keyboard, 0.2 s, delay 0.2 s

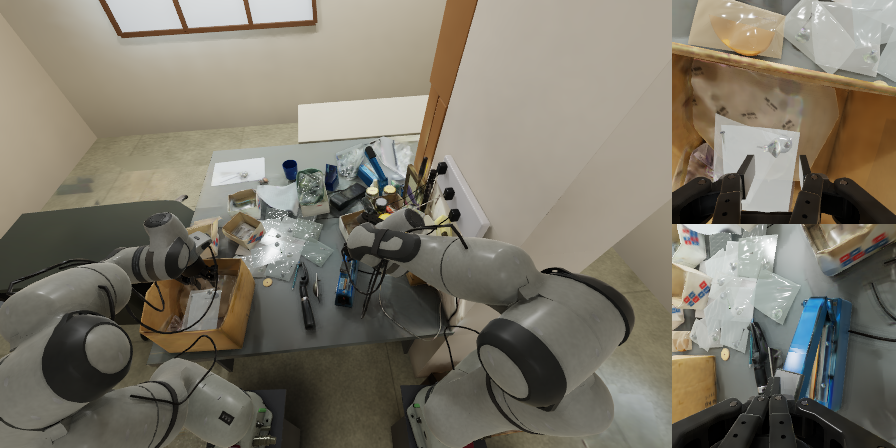R 20 860 559, -47 85 23, 87 49 -5, 0. L -495 905 486, 0 100 -1, 98 0 19, 46. Camera 1082, -3 77 64, 100 3 0

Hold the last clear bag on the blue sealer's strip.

R> x1 L> d2 r10 w3
